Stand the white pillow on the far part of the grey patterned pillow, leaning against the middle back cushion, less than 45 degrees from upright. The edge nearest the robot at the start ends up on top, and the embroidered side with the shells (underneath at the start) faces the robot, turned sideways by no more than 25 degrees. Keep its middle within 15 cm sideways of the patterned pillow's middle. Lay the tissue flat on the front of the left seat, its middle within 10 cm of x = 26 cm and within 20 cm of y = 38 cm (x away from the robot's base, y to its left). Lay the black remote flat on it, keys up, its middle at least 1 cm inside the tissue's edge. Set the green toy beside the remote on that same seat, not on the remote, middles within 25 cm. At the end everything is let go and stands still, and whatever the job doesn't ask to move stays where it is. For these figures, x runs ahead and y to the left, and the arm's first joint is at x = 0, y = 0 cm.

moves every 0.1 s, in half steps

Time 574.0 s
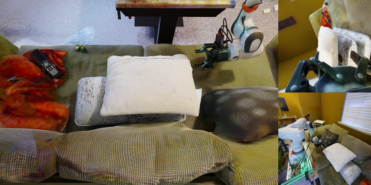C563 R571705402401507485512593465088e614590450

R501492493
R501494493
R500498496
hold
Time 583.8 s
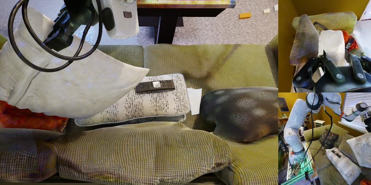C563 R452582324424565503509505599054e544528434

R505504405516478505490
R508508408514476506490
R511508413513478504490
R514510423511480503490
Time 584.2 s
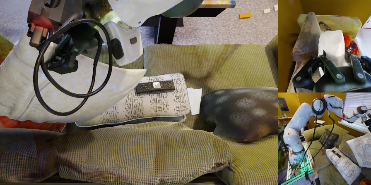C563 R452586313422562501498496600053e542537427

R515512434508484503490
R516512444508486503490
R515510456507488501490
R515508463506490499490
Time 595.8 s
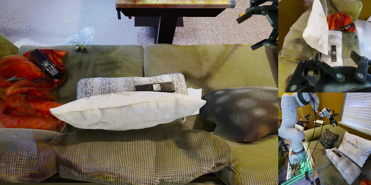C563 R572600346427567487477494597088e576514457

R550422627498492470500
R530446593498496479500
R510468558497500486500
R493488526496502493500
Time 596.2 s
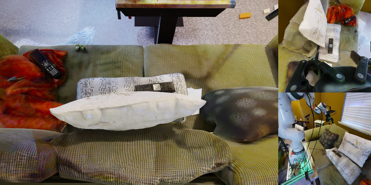C563 R579591359435574484472496596088e566505470

R488500506
R489504497
R494500492
R496498488
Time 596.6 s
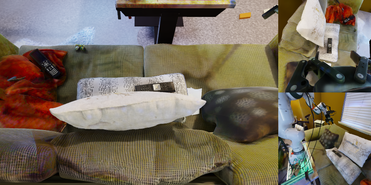C563 R578592361435575485474496596088e565505471

R496496488
R496496488
R495496491
R499496494
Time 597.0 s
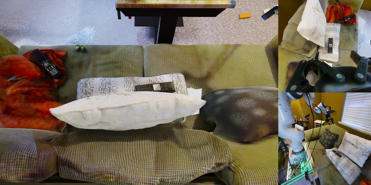C563 R577592360436575484474498597088e565505470

R500494496
R501494497
R501494497
R501496497
R501496497
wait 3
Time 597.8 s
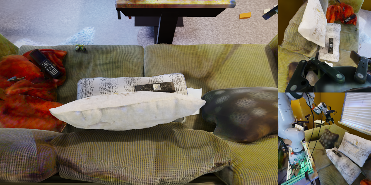C563 R577591359436575484474498597088e565505470

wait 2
R504508498e506504495
R507534487e516510483
R512572471499500498500e527520466
R517624451495500496500e543534444
R519678436495502491500e555552419
R516730435495504487500e560570399
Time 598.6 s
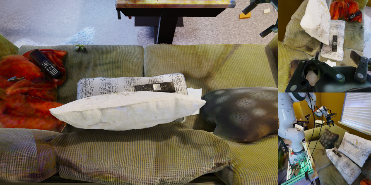C563 R580602354438576481472501596088e569508466

R511772443497506481500e560588381
R506708463499508485500e541570411
R501726477501510479500e533582404
R503748492501514472500e523596398
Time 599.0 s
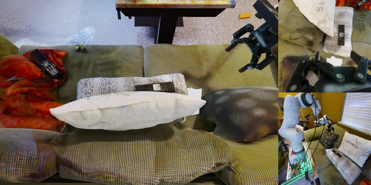C563 R581641347444580480473504596088e577520449

R503792510503518462500e514618384
R497730515505516470500e508596408
R490746537506522468500e498612406
R494750557506526463500e488622407
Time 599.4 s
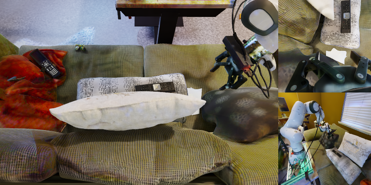C563 R580678351456588485479506598088e578535436

R500768579506534454500e476638406
R497702564507528465500e479610430
R496696579508530464500e471614436
R503678584507534465500e466612443
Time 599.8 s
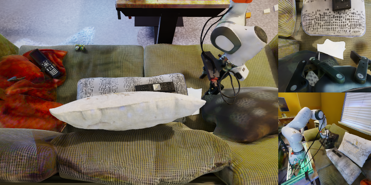C563 R579710363472596493492505600088e575552425

R510672592505538461500e460616449
R510660592507538465500e459612456
R505630579505534470500e462598466
R504590552502526478500e470572477
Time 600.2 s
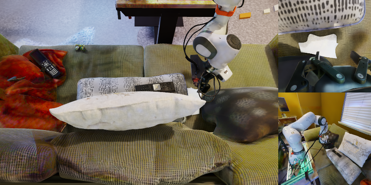C563 R581732377487599499507502600088e570565419

R503550523501518488500e482542487
R502522504499512494500
R500508496501508497500
R498506496499508498500
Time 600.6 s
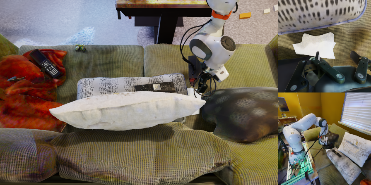C563 R582735379491600499510501599088e569569418

R494506501502508499500
R490508503502506499500
R491508505
R493508504
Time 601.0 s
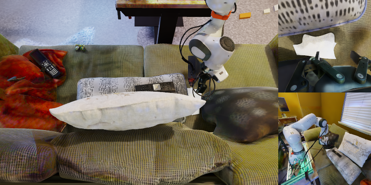C563 R581736379491600500512501599088e568569418

R497506504
R501504502
hold
hold
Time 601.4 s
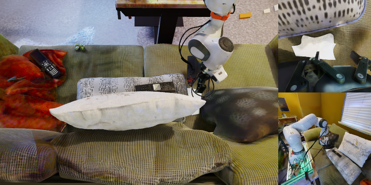C563 R581736379492600500513501599088e567570417

hold
hold
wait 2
R500506500500500500462
R500512500500500500462
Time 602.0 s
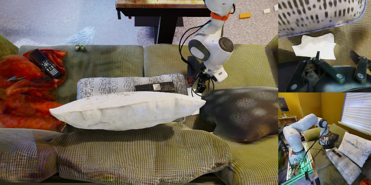C563 R581736379492600500513501599086e567570417

R500514500500500500464
R500518500500498500475
R502520499498498501484
R502520499498498501494
